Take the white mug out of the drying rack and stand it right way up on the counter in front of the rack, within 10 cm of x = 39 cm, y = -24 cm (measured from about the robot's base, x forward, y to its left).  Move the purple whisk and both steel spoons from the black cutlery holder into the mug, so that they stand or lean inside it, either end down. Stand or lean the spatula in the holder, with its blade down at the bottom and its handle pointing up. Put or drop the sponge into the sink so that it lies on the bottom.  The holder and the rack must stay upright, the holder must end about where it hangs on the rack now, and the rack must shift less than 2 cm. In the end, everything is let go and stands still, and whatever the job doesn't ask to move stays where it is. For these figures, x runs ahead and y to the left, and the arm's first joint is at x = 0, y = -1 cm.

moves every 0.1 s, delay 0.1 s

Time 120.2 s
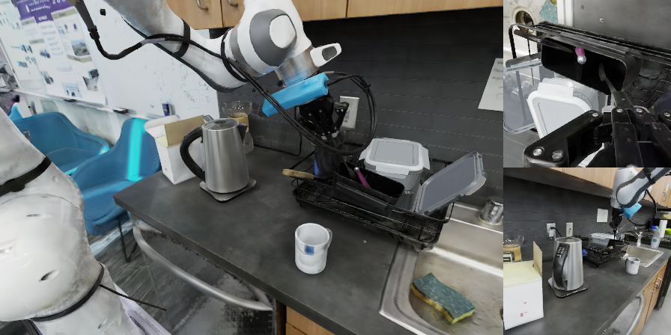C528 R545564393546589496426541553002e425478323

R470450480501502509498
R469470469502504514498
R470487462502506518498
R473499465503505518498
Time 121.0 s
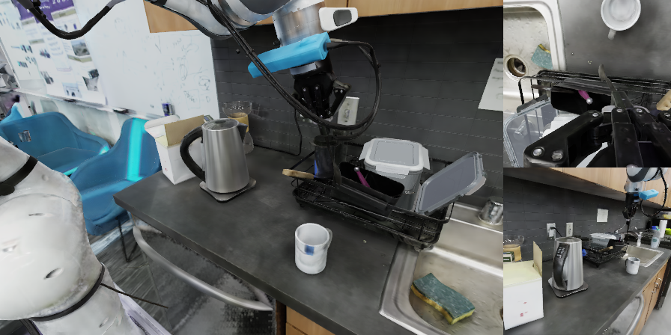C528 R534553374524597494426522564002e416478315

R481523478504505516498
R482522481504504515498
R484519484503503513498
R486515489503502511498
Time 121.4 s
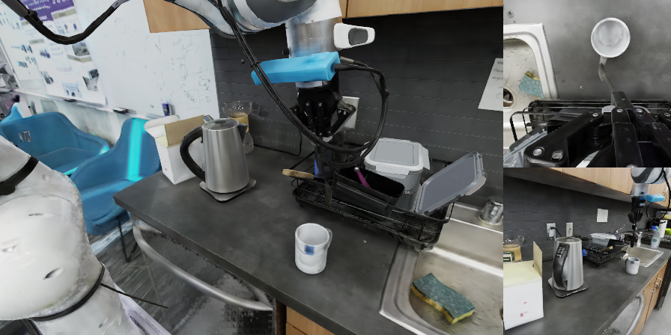C528 R531559366511599496429511569002e418478314

R487512492503501509498
R487510494503501508498
R488508495503500508498
R488507496503500508498
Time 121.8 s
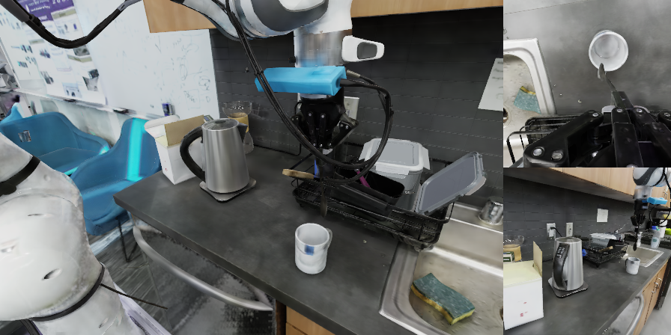C528 R530563363504600496430506572002e419478314

R488507496503500507498
R489507496503500507498
R489506497502500507498
R490504499502500506498
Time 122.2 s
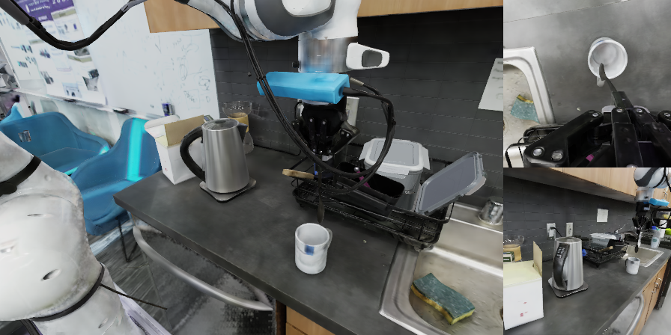C528 R529564360500600497432503573002e420478314

R491502502502499505498
R491501504503499504498
R492500504503499503498
R492499504503499503498
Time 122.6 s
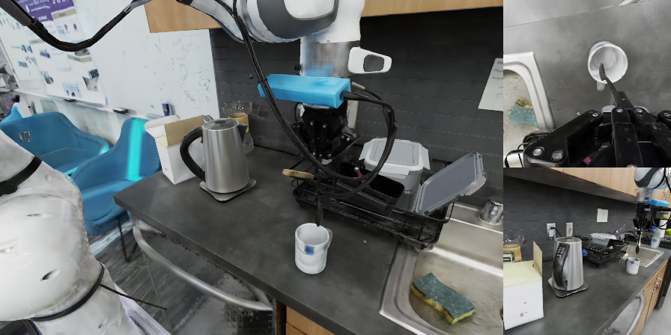C528 R529566359498600497432501573002e421478314

R493499503502499503498
R495499502
R497498501
R499498501
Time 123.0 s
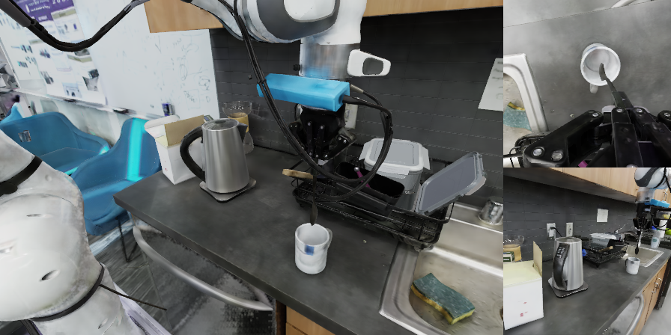C528 R527566360496600499432498573002e420478314

R500498501
R500498501
hold
hold
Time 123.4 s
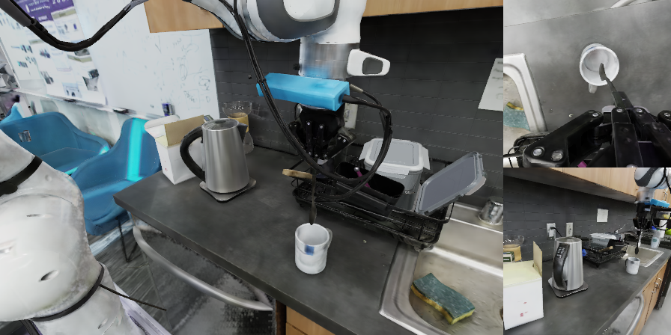C528 R527566360495600499431498573002e420478314

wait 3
R493511504499500497498
R487523508499500494498
R486537508499500493498
R487547505499501493498
R491539500499501494498
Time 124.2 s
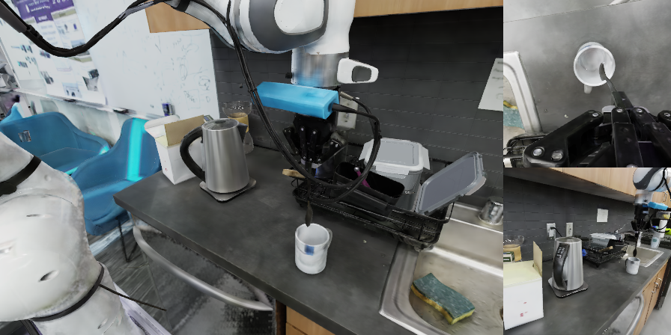C528 R524571363498600499431499572002e419478314

R494536497499501495498
R497531497499501495498
R498529498499501495498
R499527498498501495498
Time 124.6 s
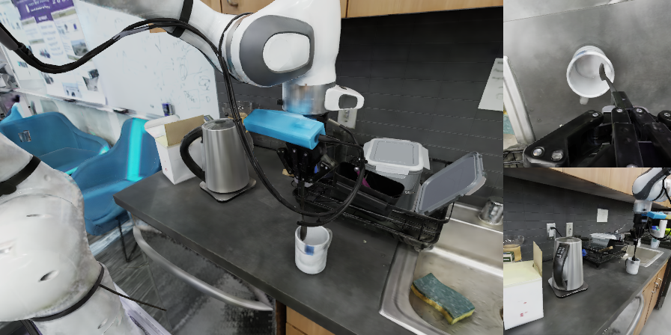C528 R522581363499600499431500572002e419478314

R500524499498501495498
R501521499498500495498
R501519500498500496498
R501517500498500496498
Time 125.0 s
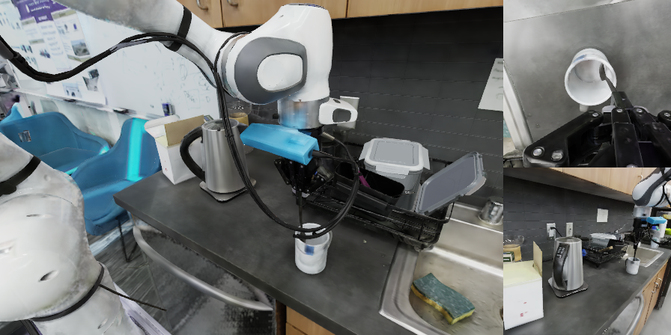C528 R521586363501600499431502572002e419478315

R502517500499501497498
R502517500499501496498
R502517500499501497498
R502514500499500497536
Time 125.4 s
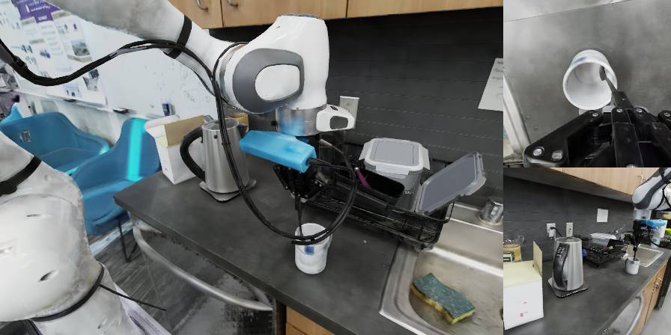C528 R520589363502600499431502572002e419478315

R503510500498500497536
R503508500498500497533
R503507500498500497524
R503506501499501497514
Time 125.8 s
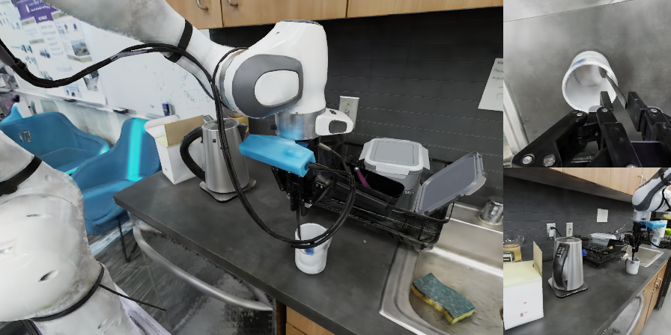C528 R520590363502600499431502572029e420478315

R503506501499501497500
R502506501
R500505501
R500503501
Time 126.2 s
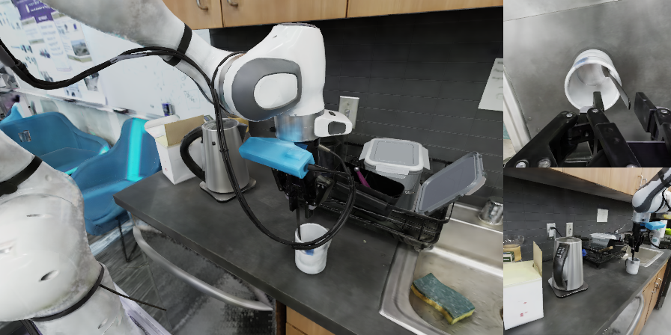C528 R521592363504600498432505573038e420478315

hold
hold
hold
hold
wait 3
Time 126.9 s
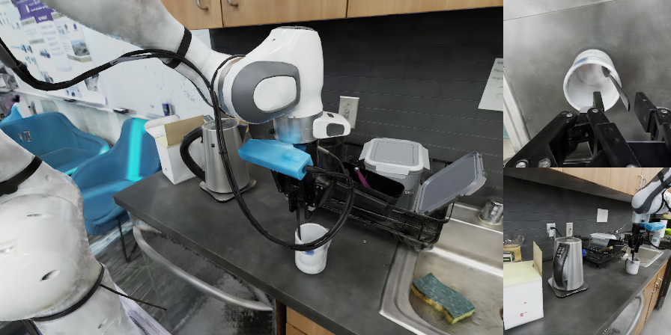C528 R521592363505600498432505573038e420478315

hold
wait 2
R500481500
R501463500
R512457498504503504500
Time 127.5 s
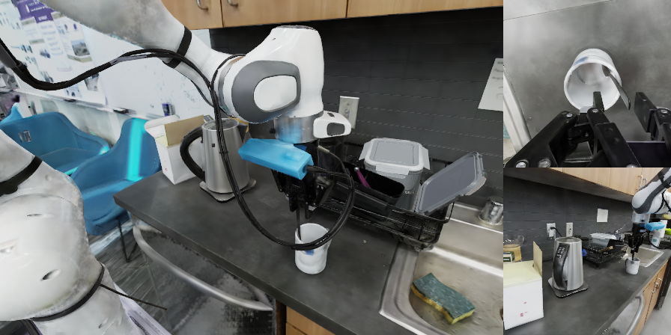C528 R521591363505600498432505573038e420478315

R522456496509506508500
R534469494514510512500
R542483495517511515500
R534495499513508513500
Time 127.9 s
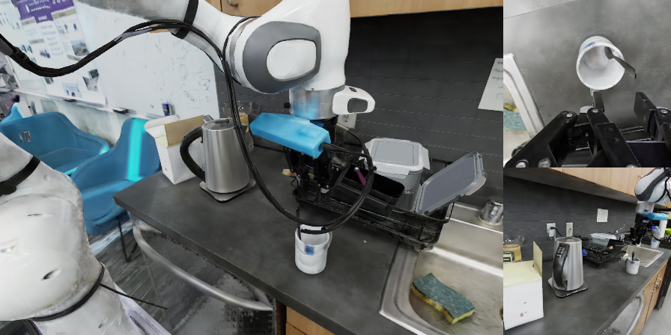C528 R528579361501600507438496578038e421478314

R538502501513507514500
R540503504514508515500
R533501505512506512500
R539499502513507512500
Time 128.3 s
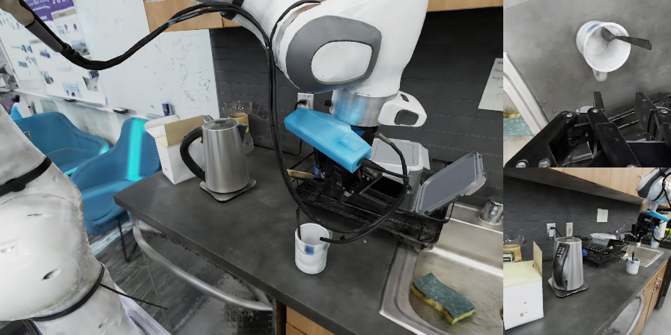C528 R538579359491597520448478582038e432478317

R542497502515508513500
R534497503513506511500
R540497501514507512500
R544498501516508513500
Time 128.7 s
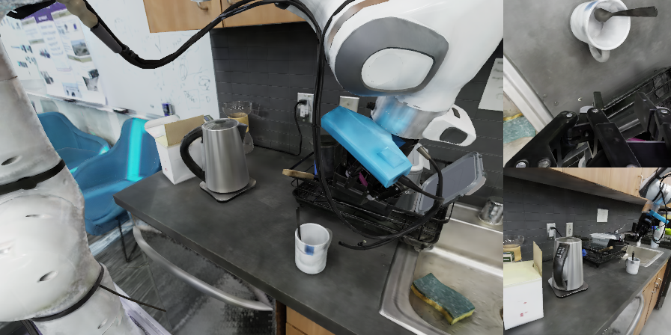C528 R547578358484593533459463584038e444480322

R536497503513506510500
R542498501514507511500
R545498502516508512500
R537497504514506510500
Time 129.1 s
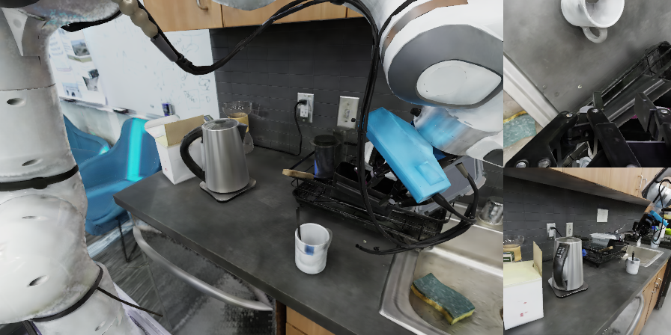C528 R557578357479586546472450582038e456485326

R542498501515507510500
R545498501517508511500
R537496502514506509500
R539499503514507510500
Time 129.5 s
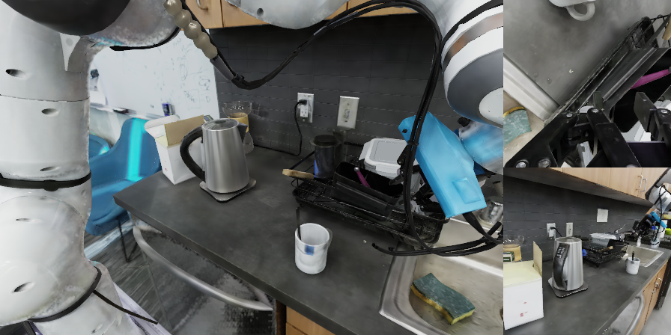C528 R567577356477577559484437576038e468492327

R538501507515508511500
R531500509513506509500
R520506514509503507500
R510509518507501505500
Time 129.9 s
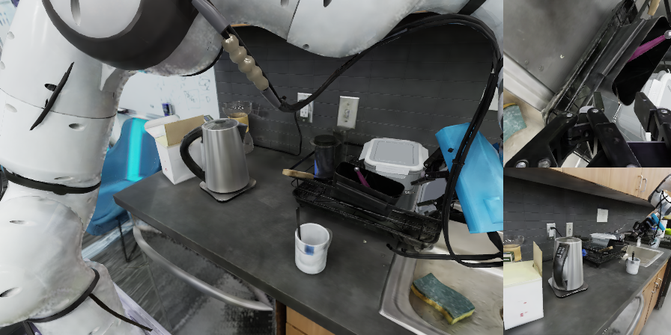C528 R576579356476569568495429570038e478499326

R504507522506500503500
R502503520505500502500
R502502517504501501500
R502502515504502501500
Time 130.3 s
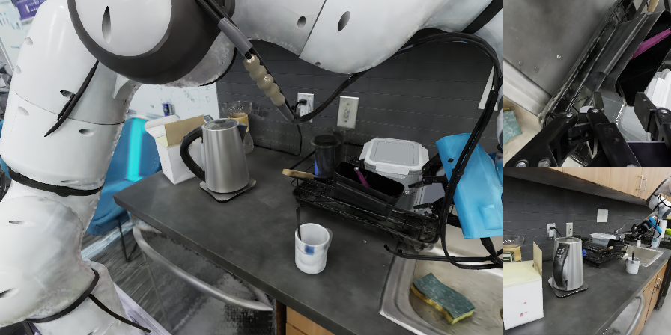C528 R576582360473567569497428569038e481502326

R502503514504502501500
R501505515504502501500
R501506515504502501500
R500506515504502500500
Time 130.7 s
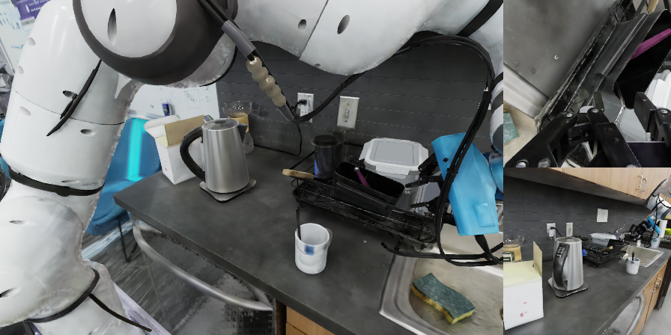C528 R576583362473567569497428569038e481502327

R500505513504502500500
R501502511504502500500
R501500509504502500500
R502499508504502500500
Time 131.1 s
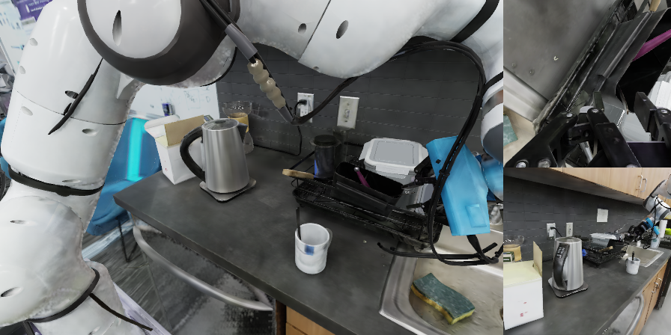C528 R576585364472567569497428569038e481503328

R502498507504502500500
R502498507504502500500
R501499506504502500500
R501499503503501500500
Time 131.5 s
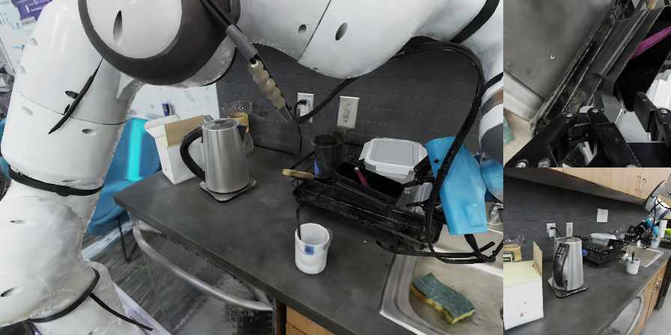C528 R576585365473566570497427568038e481503328

hold
hold
hold
hold
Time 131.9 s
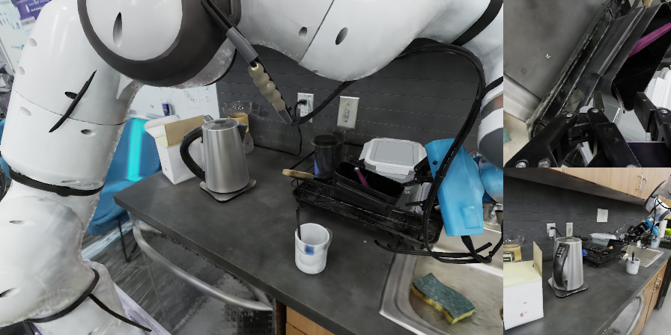C528 R576585366474564572499425566038e481503327

hold
hold
R498498502500500500494
R497498502500500500494
R497498502500500500488
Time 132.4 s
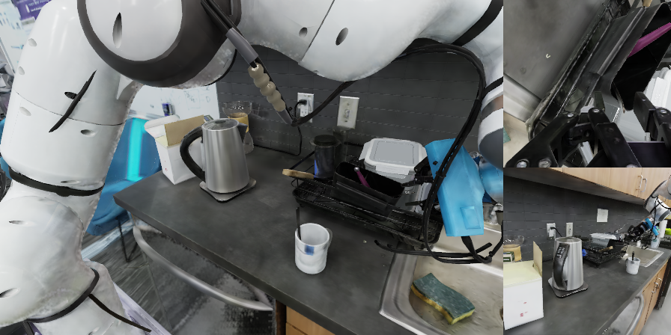C528 R576585366474564572498425566034e481503327

R497498502500500500493
R497498501500500500494
R497498501
R498498500
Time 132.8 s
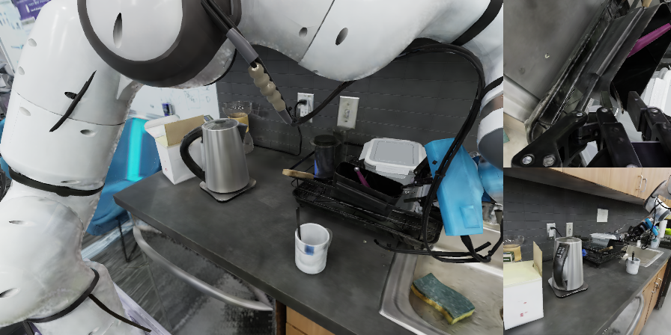C528 R576585366474564572498425566024e481503327

R498499500
hold
hold
hold
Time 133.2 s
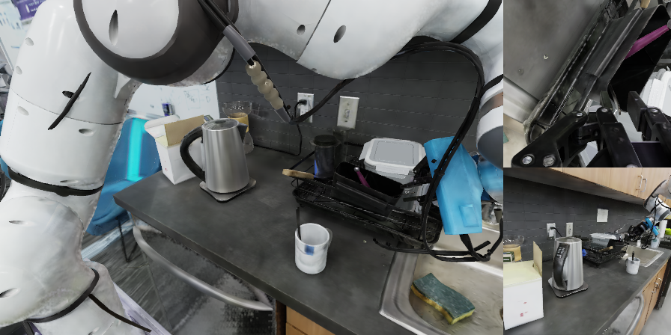C528 R576584366474564572498425566024e481502327

hold
R500501500499500500476
R501501499499500500476
R501501499499500500478
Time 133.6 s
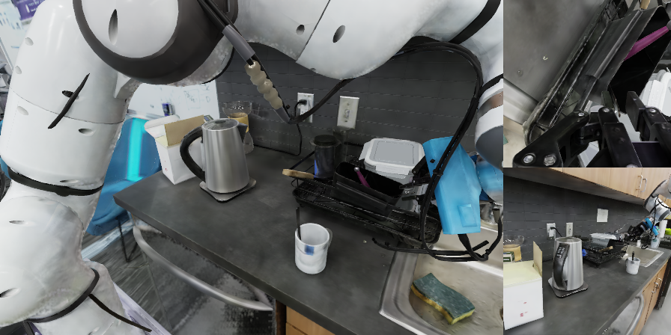C528 R575584366474564572498425566016e481502327

R501500499499500500489
hold
hold
hold
hold
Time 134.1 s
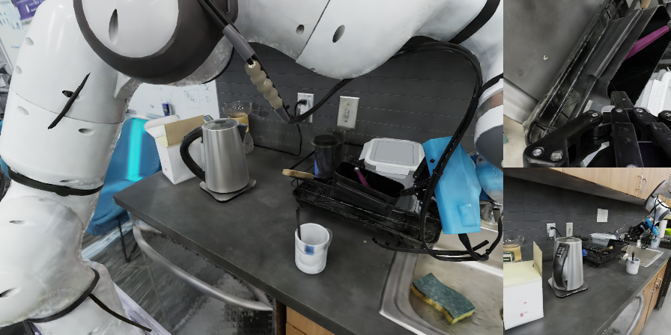C528 R576584366474564572498425566003e481502327

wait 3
R503491492
R505482485
R506466484495500498498
R505453485492500497498
R502443489489500496498
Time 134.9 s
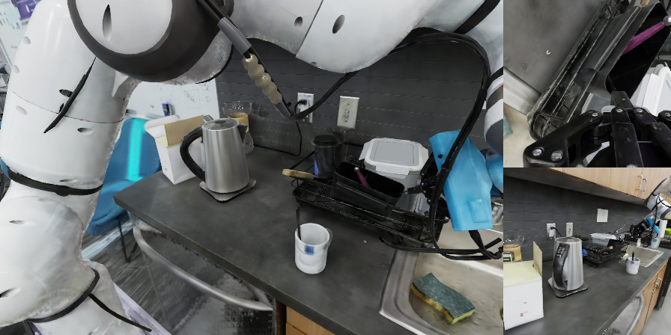C528 R578580363476567571497427568003e479501327

R500438493487500496498
R499439495486500496498
R499441496486500496498
R489448491484500496498
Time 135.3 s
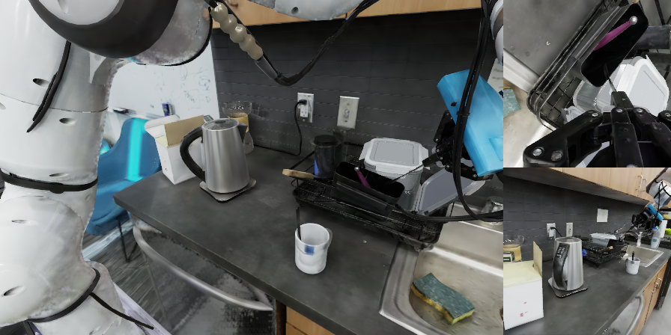C528 R579562361482576562493436577003e473495326

R479453486482500496498
R465469484482499496498
R456482486483499496498
R450494488485499496498
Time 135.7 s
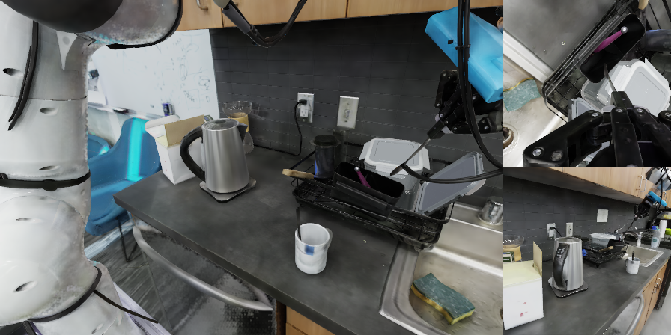C528 R575548357486587547490452587003e464489327

R446508494486499496498
R444517500487499496498
R443522505487499496498
R456518506491499497498
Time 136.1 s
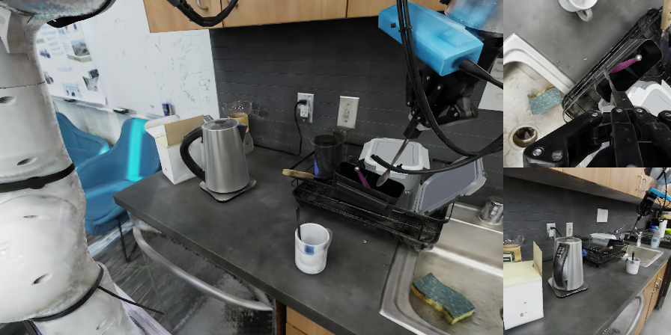C528 R562548354490594532487467594003e449482324

R456518507491499497498
R456518506490499496498
R452520505488499495498
R462515506491499496498
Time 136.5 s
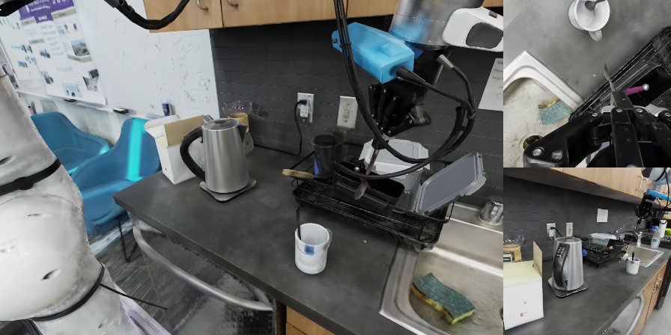C528 R551553356493597521485478596003e438479320

R461514506491499496498
R463513503491500496498
R465514502491500496498
R467513503492500496498
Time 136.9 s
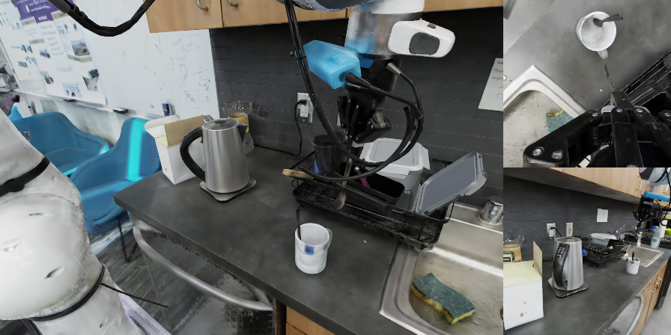C528 R540557358496599512483488598002e428478316

R474510502493500496498
R478508501494500497498
R483506500495500497498
R486506500496500498498
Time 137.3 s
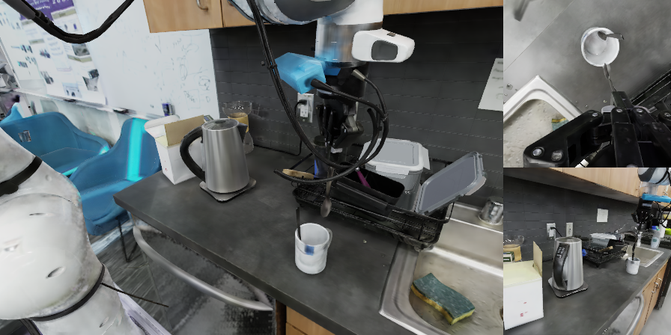C528 R533560359498600505482495598002e422478313

R488505500496500498498
R489505500496500498498
R489504500496500498498
R489504501496500498498
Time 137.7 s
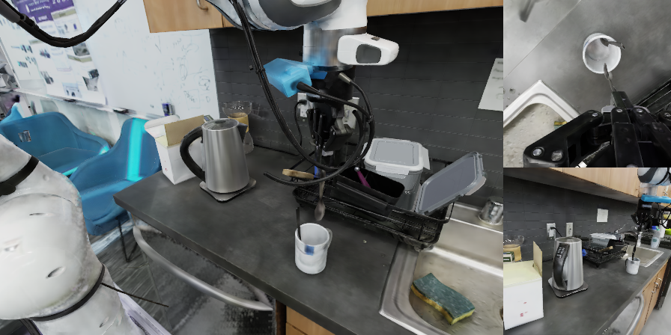C528 R529561360500600502482498598002e419478312

R492503500497500498498
R495502500497500498498
R497501499
hold
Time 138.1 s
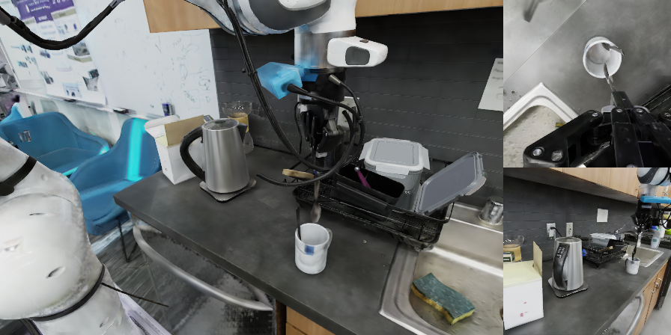C528 R527562360501600500482500598002e418478311

hold
hold
hold
hold
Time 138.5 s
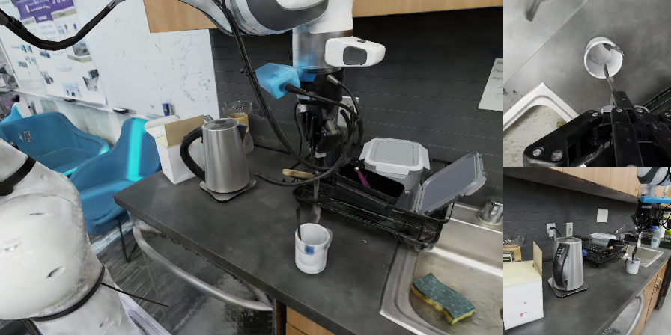C528 R527562360501600499482501598003e417478311

hold
R500511490503500502498
R500521481506500505498
R500535481507500505498
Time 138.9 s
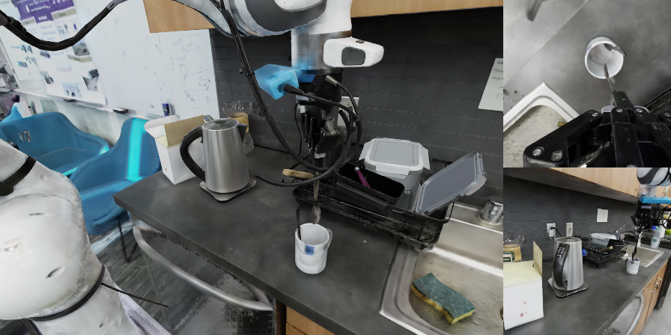C528 R527563359501600499482502598002e417478311

R501543486507499505498
R501536494506499504498
R501534500505498503498
R503531502505498503498
